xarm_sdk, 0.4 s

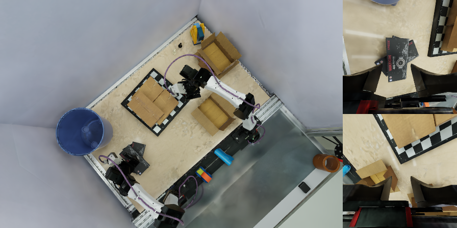R 390 -164 156, 2 38 -93, 93 -34 -12, 59. L 325 361 106, 50 -16 -85, 10 -96 25, 86. Camera 276 84 1353, 8 -7 -99, -66 -75 0
right.set_servo_cartesian([390.1, -164.2, 156.2, -172.7, -20.9, 67.1])
right.set_gripper_position(583)
left.set_servo_cartesian([324.8, 360.7, 106.2, 163.9, -28.0, 13.7])
left.set_gripper_position(846)

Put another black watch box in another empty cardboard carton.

right.set_servo_cartesian([330.0, -222.7, 146.0, -182.2, -8.4, 94.7])
right.set_gripper_position(594)
left.set_servo_cartesian([316.6, 360.9, 110.2, 162.6, -27.8, 13.3])
left.set_gripper_position(850)
